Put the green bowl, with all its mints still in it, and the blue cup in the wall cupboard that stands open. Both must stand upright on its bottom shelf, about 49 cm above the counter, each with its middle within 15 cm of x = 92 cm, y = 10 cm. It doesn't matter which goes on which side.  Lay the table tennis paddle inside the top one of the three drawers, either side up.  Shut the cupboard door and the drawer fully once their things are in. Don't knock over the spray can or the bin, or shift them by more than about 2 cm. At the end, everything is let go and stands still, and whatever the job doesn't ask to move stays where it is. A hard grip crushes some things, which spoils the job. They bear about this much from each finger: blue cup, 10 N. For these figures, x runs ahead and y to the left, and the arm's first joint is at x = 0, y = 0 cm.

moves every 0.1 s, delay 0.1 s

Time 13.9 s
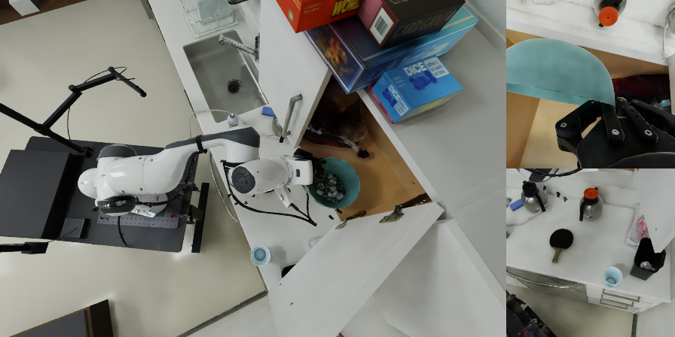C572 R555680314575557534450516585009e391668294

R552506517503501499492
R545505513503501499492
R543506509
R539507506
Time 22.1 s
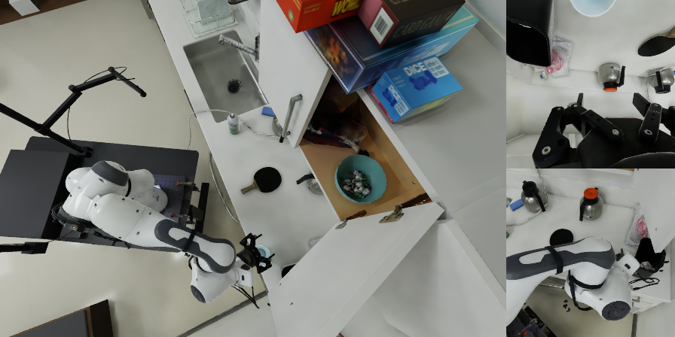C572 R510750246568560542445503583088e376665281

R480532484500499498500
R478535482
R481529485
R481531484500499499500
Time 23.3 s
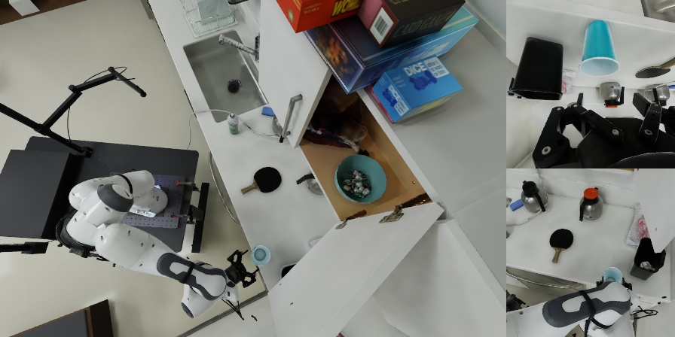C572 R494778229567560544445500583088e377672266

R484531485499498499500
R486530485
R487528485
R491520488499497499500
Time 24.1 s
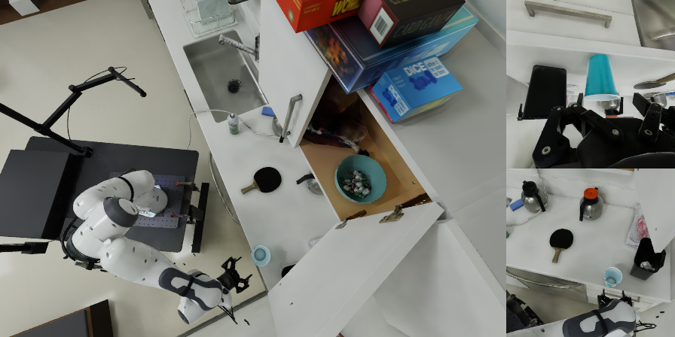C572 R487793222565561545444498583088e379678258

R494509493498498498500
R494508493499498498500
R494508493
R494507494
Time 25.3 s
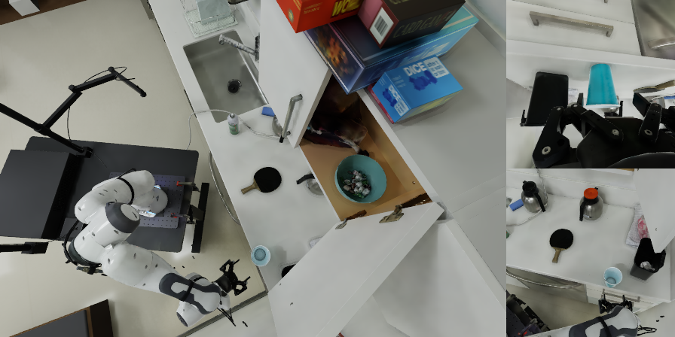C572 R484798219565561545443499582088e379681254

hold
hold
R501500502
R501500502
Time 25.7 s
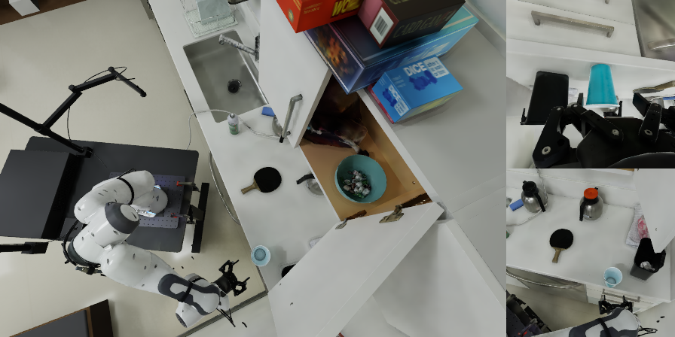C572 R484797218565561545443500582088e379681254

hold
hold
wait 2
R508509506
R517517513
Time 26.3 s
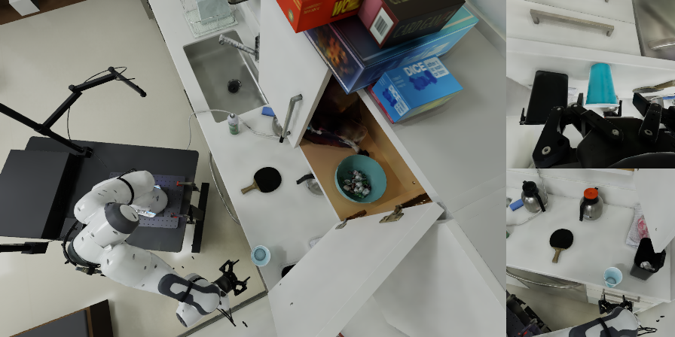C572 R484797219565560546443500582088e379681254

R526526519
R533532520
R535530518
R536526515499503500500
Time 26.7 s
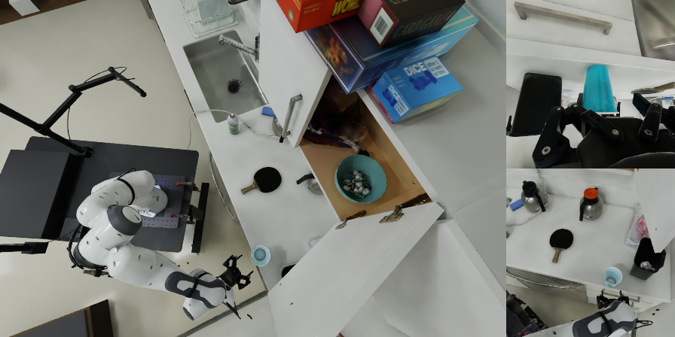C572 R489803225564560548441499581088e381684252

R534518511499504500500
R532511508499504500500
R530506507498504500500
R528502506498504500500
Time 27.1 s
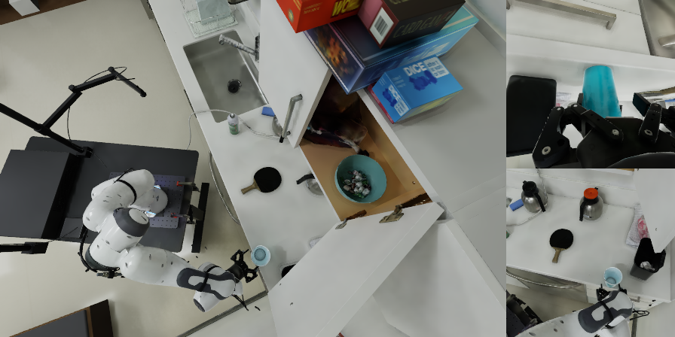C572 R497808231564560549440499580088e386688251

R525497505499504500500
R521492504499504501500
R519489503500505501500
R517487502499505501500
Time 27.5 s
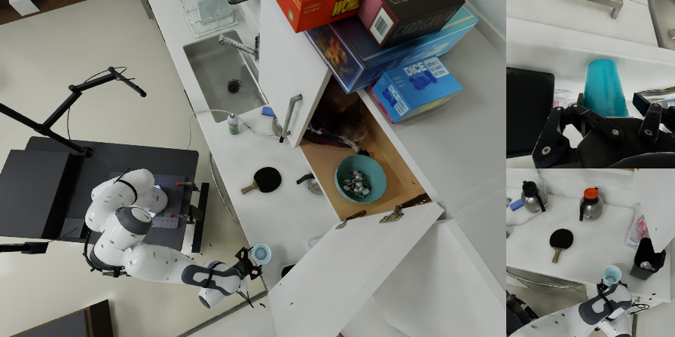C572 R502807234564559549440500580088e388689251

R516485503499505502500
R515484504499505502500
R513479504499505502500
R511476503499505502500
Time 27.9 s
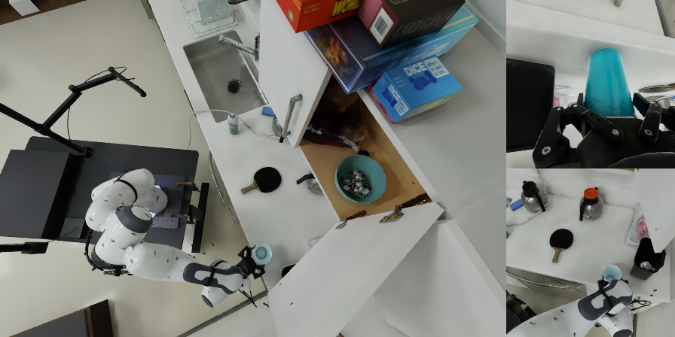C572 R506803235565559549440500580088e388687253

R508466501499505502500
R505457500499504503500
R502464500499504503500
R499474503500503503500
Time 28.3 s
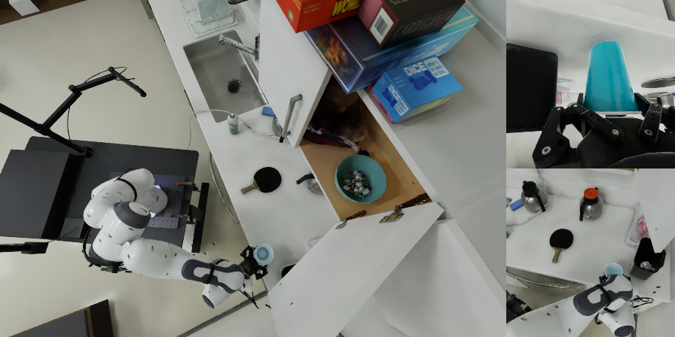C572 R509795235566559547441501581088e388685255

R496487505500502503500
R495496507501502503500
R494499507501501503500
R495499506501501503500
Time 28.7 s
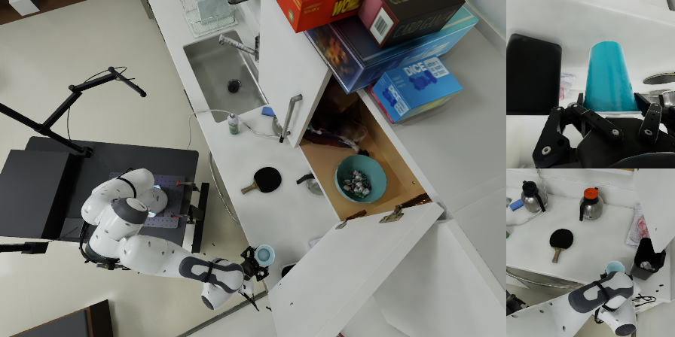C572 R509791234566559546442501582088e387682257

R496497505
R497496503
R498496501
R499498500
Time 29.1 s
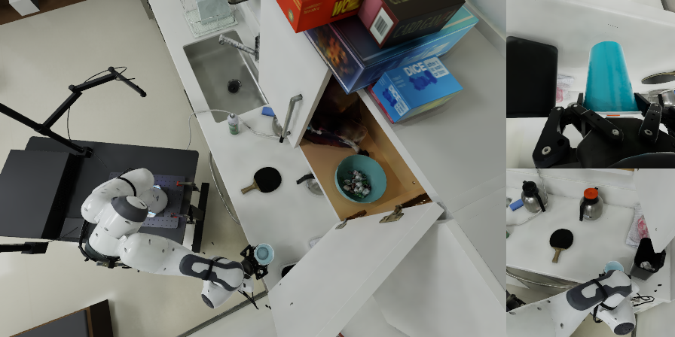C572 R508791236565561546443499582088e387681259

hold
hold
R501502499
R501501499
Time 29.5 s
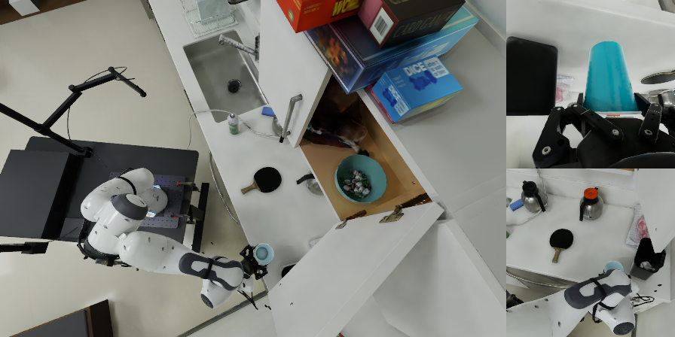C572 R508790236565561546443499582088e387680260

R502501499
R502501500
R502501500
R502501500
R502501500
R502501500
R502501500
R502501499
R502501499
R502501499
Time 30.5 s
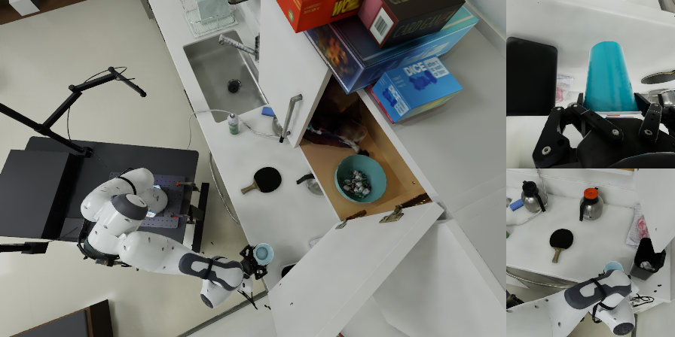C572 R508790236565561546443499582088e387680260

R502500499
R502500499
R502499499
R502499499
R503485501
R504471505
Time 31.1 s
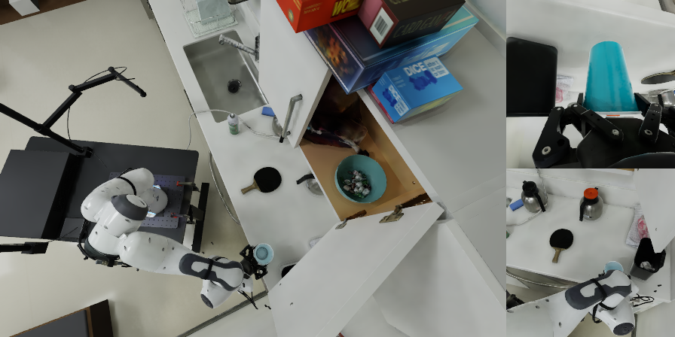C572 R508790236565561546443499582088e387680260

R506453517500501499500
R507438528
R506430537
R502428543501502503500
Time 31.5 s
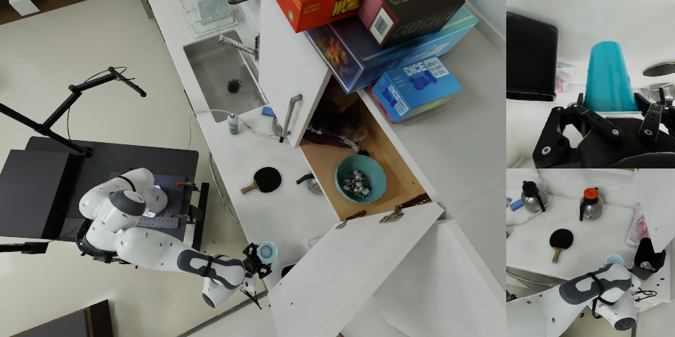C572 R513779239567558546442501582088e386677264

R499431546501502503500
R497434546501503504500
R496436544500503504500
R497437543500503504500
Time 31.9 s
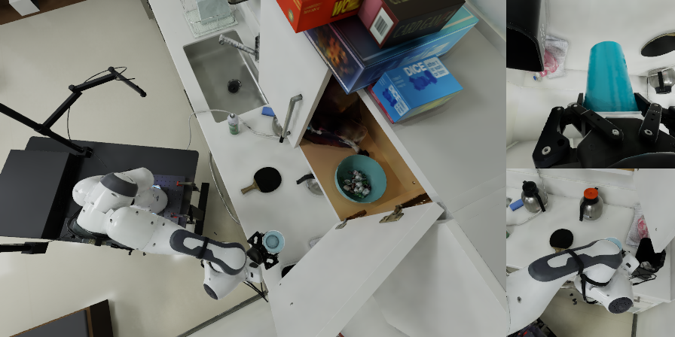C572 R519757251568556547442501582088e382669275

R498438542500503504500
R499438542501503503500
R501439541501503503500
R504438539501503503500
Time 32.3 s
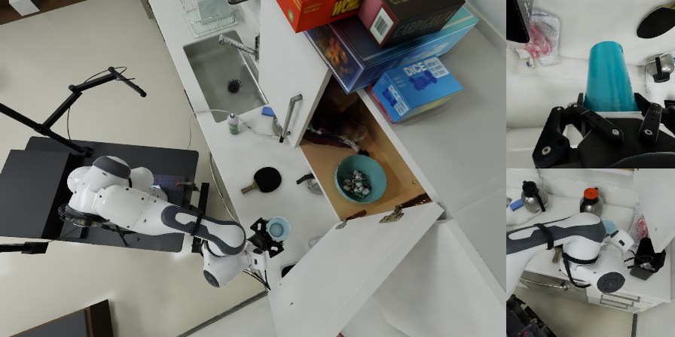C572 R522738264568556547443501582088e378664286

R507436538501503503500
R509436537501503503500
R510437535500503503500
R511439534499503503500
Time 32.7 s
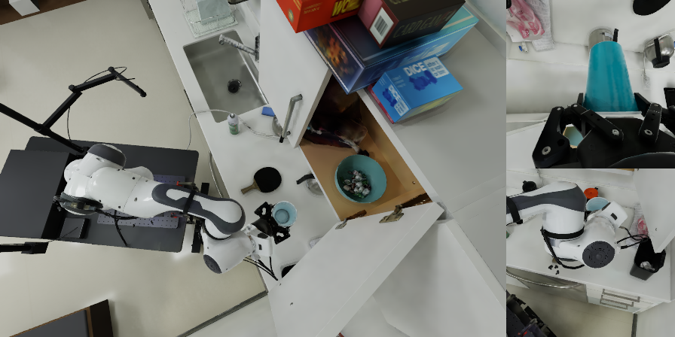C572 R526717276569554547444500583088e375661294

R513439533499502504500
R515439532500502504500
R517439532500502503500
R518439531500503503500
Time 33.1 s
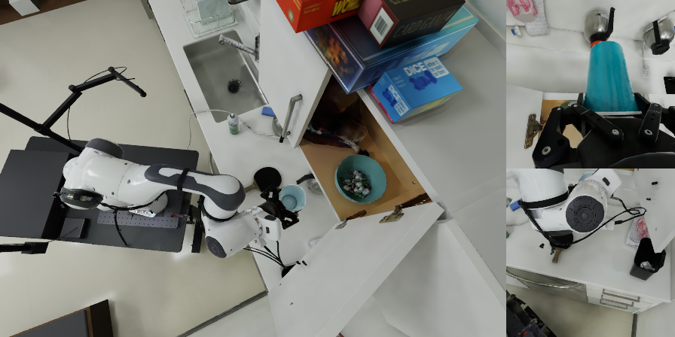C572 R531698288570554547444500583088e374661298

R522441533500503503500
R526443535501502502500
R532453535501502502500
R536462534502502502500
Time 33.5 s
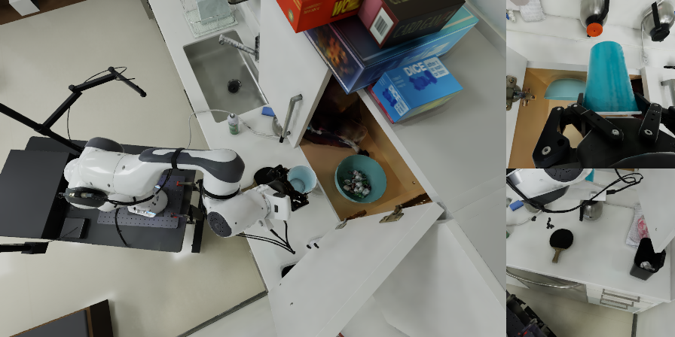C572 R536679300570555546445500584088e377661298

R540477532502502501500
R543486531502502500500
R537493522502503500500
R538497523502503500500
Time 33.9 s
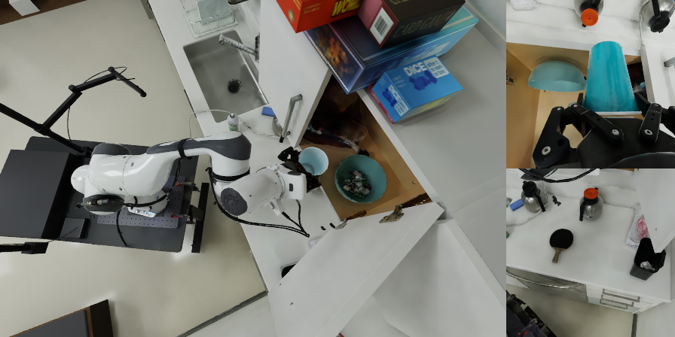C572 R545672311568556546445499583088e385665294

R537499523502503499500
R532498519501503499500
R531500517501503499500
R529500513500504499500
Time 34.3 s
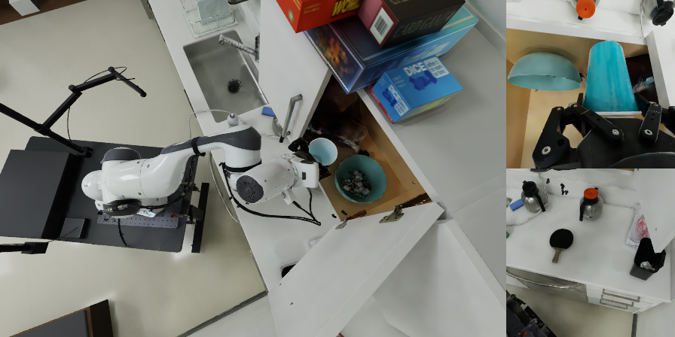C572 R552673319568556547444498583088e393669292

R525499507500504499500
R524499506500504499500
R522499504500504499500
R520499503500504499500
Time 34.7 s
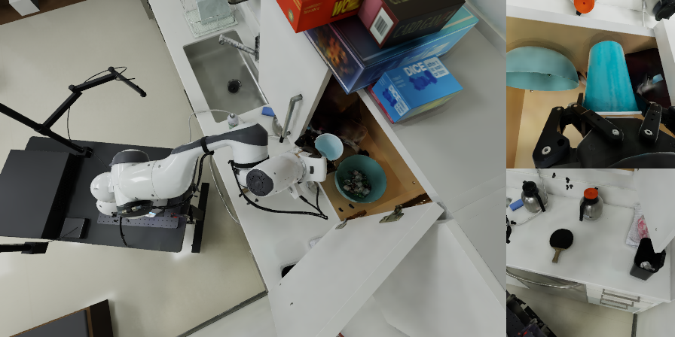C572 R558674323568556548444497583088e399673292

R518500502500504499500
R514499500499504499500
R511501499499504499500
R509503498499504499500
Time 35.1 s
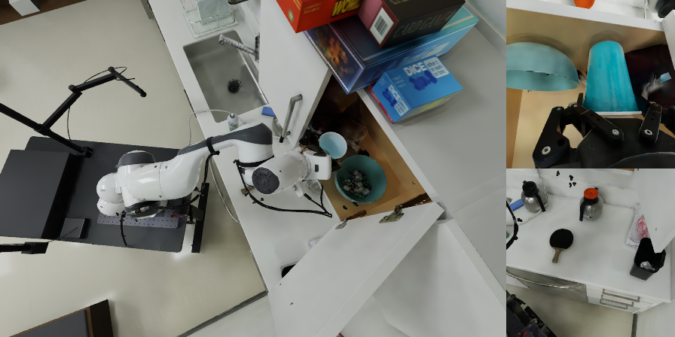C572 R561675325568555548444497583088e403676293

R508505497499504499500
R508505497499504499500
R507504497498504499500
R506502498498504499500
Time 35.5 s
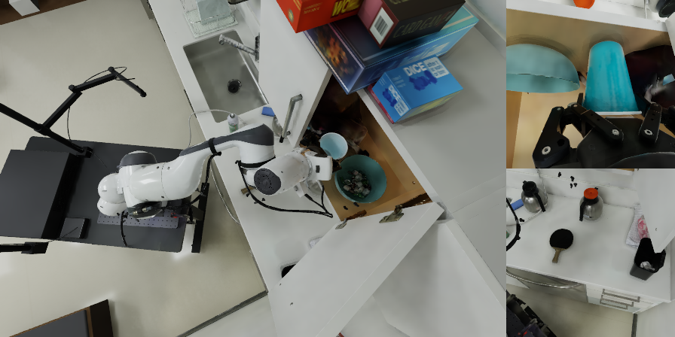C572 R562677325568555548444496583088e404677292

R505500498498504499500
R504500497498504499500
R504500497498504499500
R504500496498504499500
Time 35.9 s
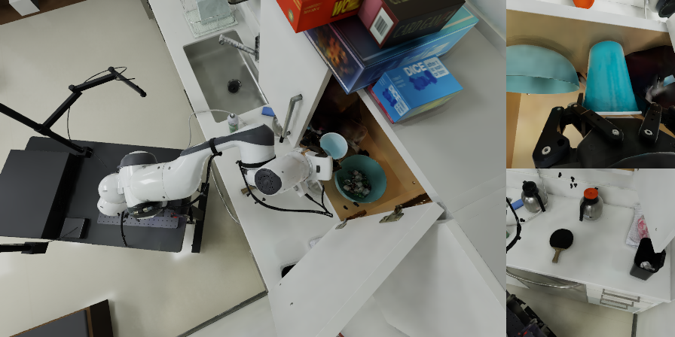C572 R563677325568555548444496583088e404677293

R503500497498503499500
R502501499
hold
hold
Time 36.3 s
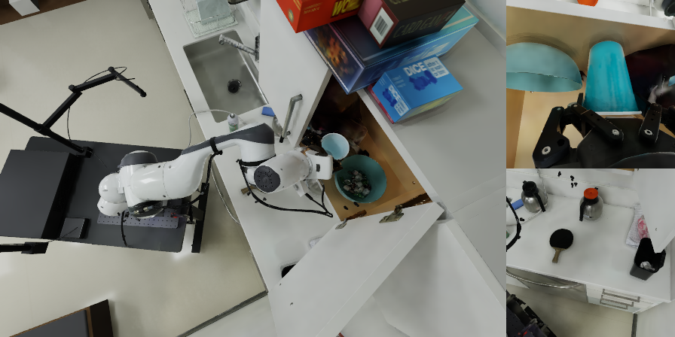C572 R564677324570555546446498584088e404677293

hold
hold
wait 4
R496505498
R494511496
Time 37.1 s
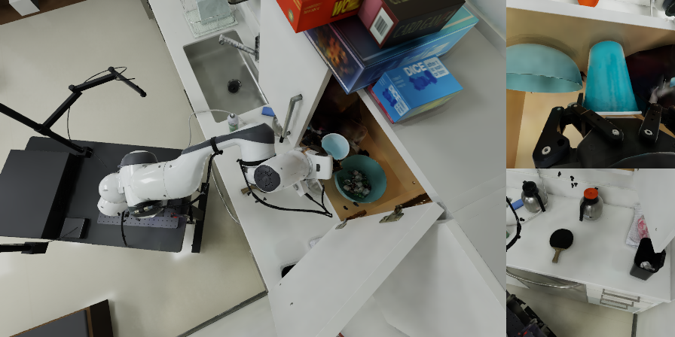C572 R564677324570555545447498584088e404677293

R490515494
R485516492
R477511490
R471506488
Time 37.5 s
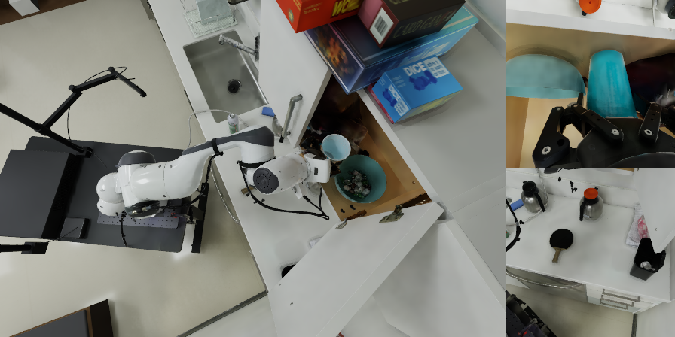C572 R563682322571556544448498585088e402675292

R466502487
R463500486
R458498484
R454496482
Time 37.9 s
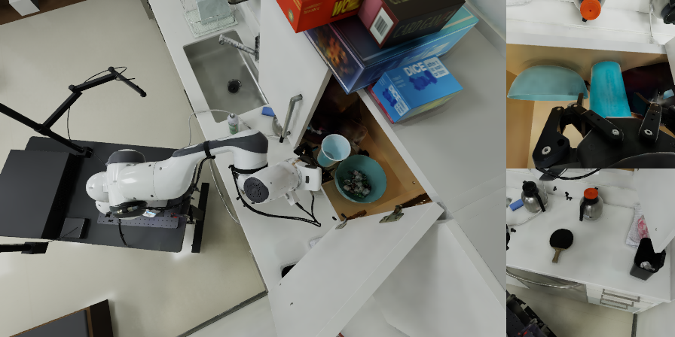C572 R557682317571555545448498585088e394670292

R459497486
R456498486499498500460
R452499488499498501460
R448498486499497501460
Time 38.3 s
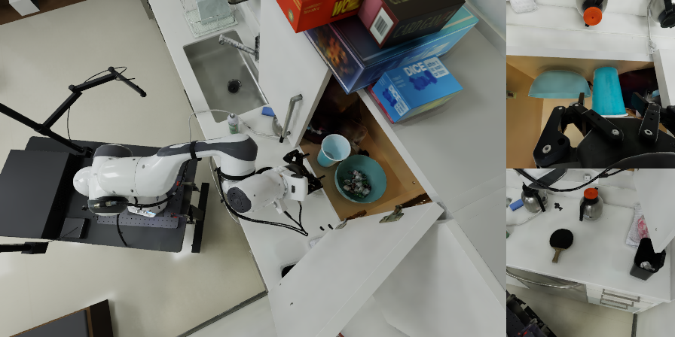C572 R547680309572554544449498586081e384665295

R456498491499497501460
R455499492499497500460
R453500492500498499460
R448500489500498498460
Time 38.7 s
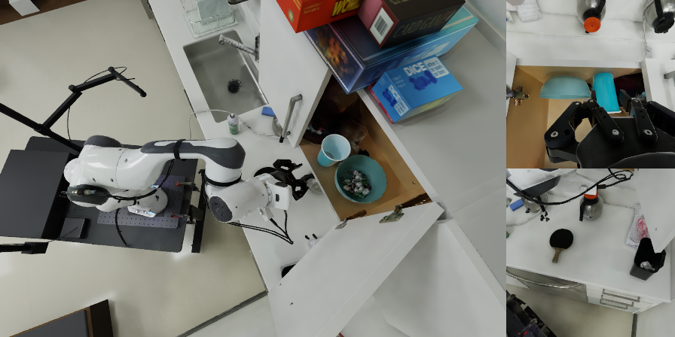C572 R537680304572554543450497587043e375661301

R456499493499498498462
R455498493499498498471
R454497495499498497480
R450497493500497497490
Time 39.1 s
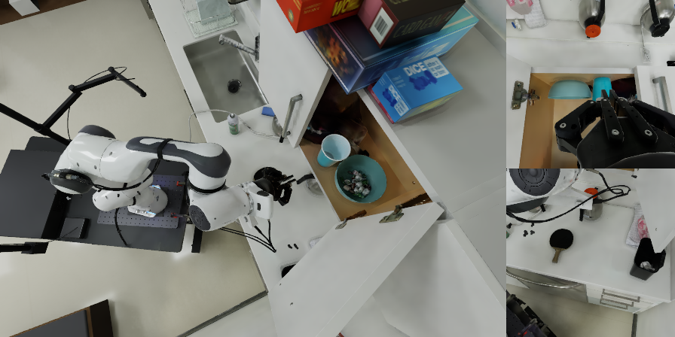C572 R524680297574553541453498588002e365659311

R459497497500497497500
R458497497500497497500
R457497497500497497500
R453498495501497496500
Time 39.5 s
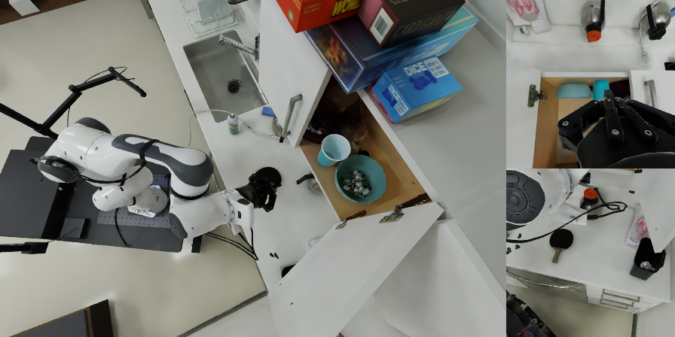C572 R514680292575552540454498589000e358659317

R462497498500497496500
R462497496500497496500
R462498495500497496500e477505517
R460498491501496495500e477505515
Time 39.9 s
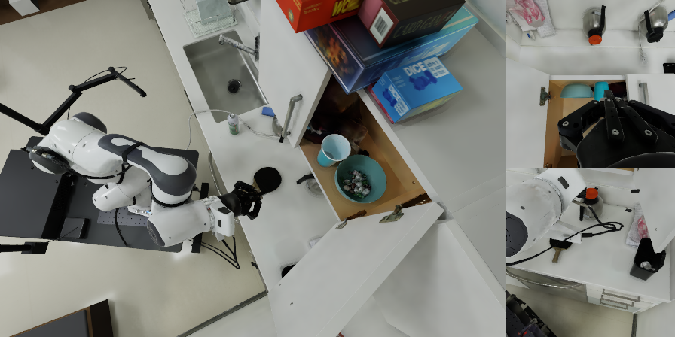C572 R503680286577551538457498590000e351660323

R468497496501496495500
R472498494501495495500
R474499491501496495500
R473500485501496495500
